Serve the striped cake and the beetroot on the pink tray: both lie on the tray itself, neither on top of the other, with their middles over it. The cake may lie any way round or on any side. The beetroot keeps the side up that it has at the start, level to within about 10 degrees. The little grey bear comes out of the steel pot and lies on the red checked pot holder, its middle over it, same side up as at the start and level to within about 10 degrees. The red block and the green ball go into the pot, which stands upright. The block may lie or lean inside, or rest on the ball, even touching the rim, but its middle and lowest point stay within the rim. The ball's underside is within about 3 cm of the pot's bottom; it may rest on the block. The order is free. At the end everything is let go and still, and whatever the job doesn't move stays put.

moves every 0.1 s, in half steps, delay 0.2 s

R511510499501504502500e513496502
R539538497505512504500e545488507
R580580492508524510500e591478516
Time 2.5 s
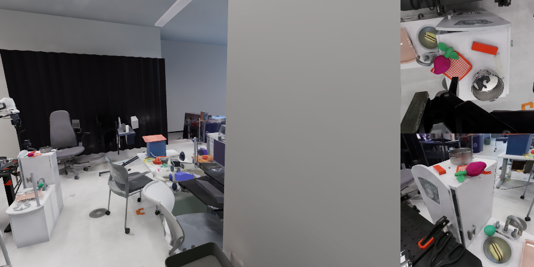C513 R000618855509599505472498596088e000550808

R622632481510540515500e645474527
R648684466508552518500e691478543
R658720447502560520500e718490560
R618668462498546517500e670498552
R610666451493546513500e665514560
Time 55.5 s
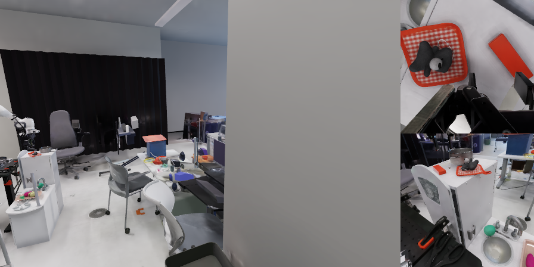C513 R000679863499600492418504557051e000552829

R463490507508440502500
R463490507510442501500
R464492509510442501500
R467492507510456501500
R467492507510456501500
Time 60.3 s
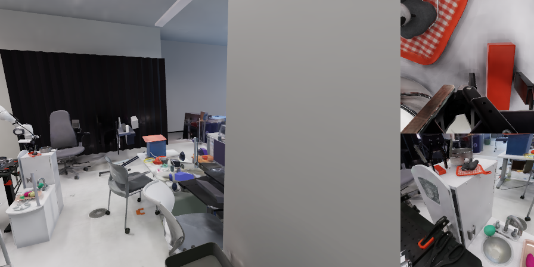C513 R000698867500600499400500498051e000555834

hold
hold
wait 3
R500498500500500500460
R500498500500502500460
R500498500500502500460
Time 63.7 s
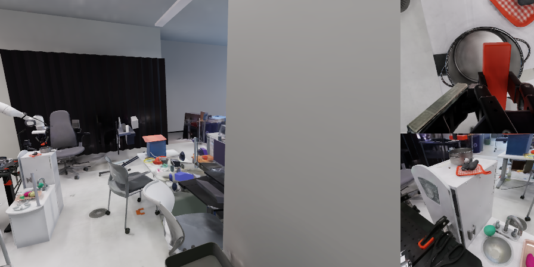C513 R015675879502600500404502473029e000561839

R524566507
R523556508
R520550507
R517544506
R517538506
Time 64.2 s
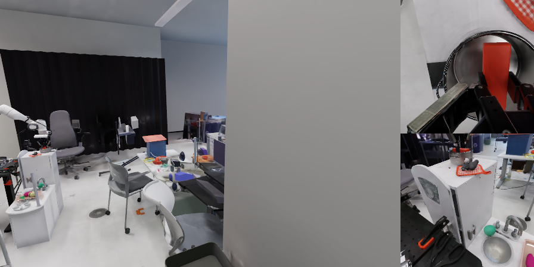C513 R016688880499600498404498471029e000566842

R515532506
R515526506
R515524506
R515522506
R515518506
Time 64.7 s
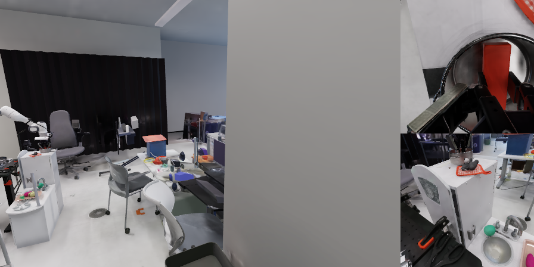C513 R017694880499600498404498471029e000569844

R509512504
R506508503
R506504503
R506502503
R505502502
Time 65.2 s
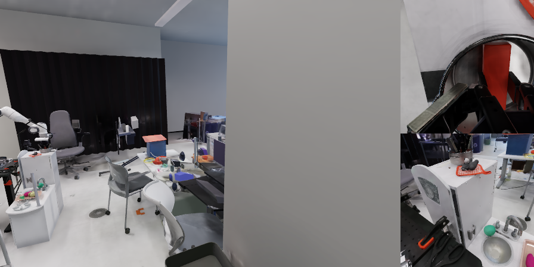C513 R017696880499600498404498471029e000570844

R505502502
R505504502501498497514
R503504501502500499507
R500504500502500499507
hold
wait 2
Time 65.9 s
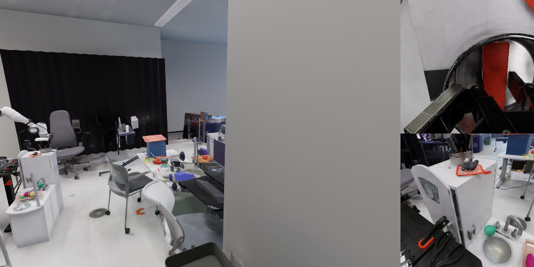C513 R018697880500600499404500471036e000570844

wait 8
R500458500
R500420500
R502386483501506502540
R502364462501512506540
R508400432501522511540
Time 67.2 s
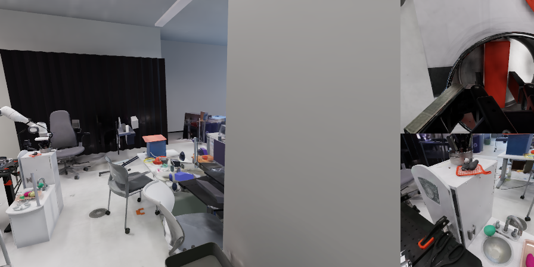C513 R018693881501600500404501471038e000569843

R513444411503530514532
R515488403504536516522
R517516402503538519513
R517524406503538519500
R521526413503538519500
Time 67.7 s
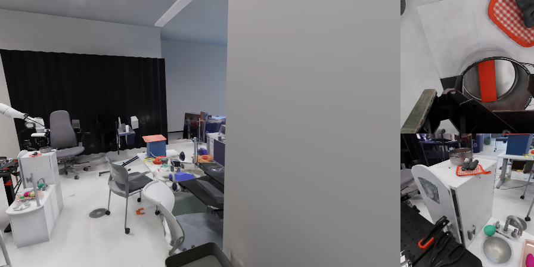C513 R021679868498600505401499483079e000564836

R524524416505538518500
R527522417505538518500
R529520416505538518500
R531520415503538519500
R531522415504538520500
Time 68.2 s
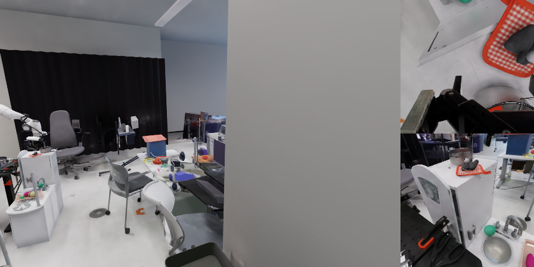C513 R024683851492599512401491505081e000566831

R532522416504538520500
R532526416506538519500
R532530416506540519500
R528528427505536518500
R528536427506538519500
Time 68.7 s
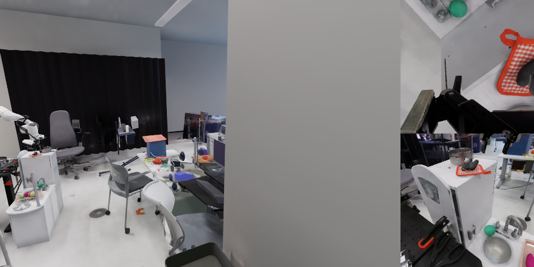C513 R027687834487597520405482526081e000570826

R527540428507542521500
R523536442504536520500
R523546442505538522500
R521554443508542523500
R518544458506534519500
